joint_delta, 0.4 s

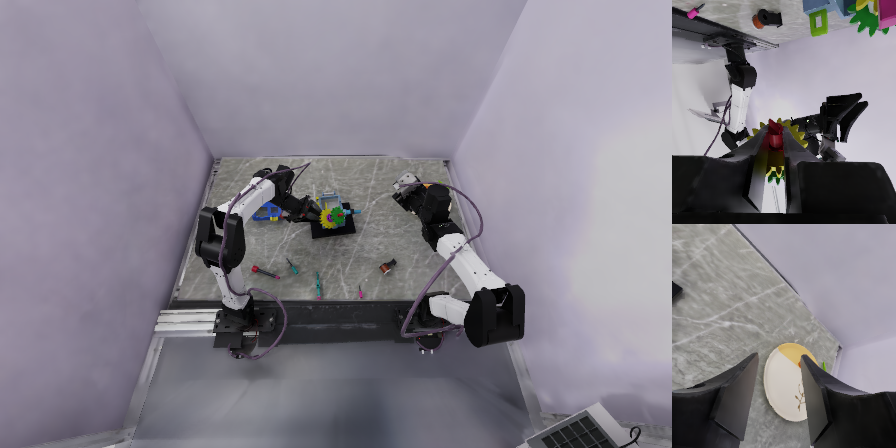R joints 8 64 41 8 -10 -39, 377 -244 236, 92 31 -24, 39 -71 58, 44. L joints -19 105 84 -63 53 -87, 283 41 197, -20 -78 -60, 92 -35 14, 13. Camera -196 22 937, 53 -3 -85, -2 -100 2

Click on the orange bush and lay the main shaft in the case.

R420643596444482565500 L500500500500500500487
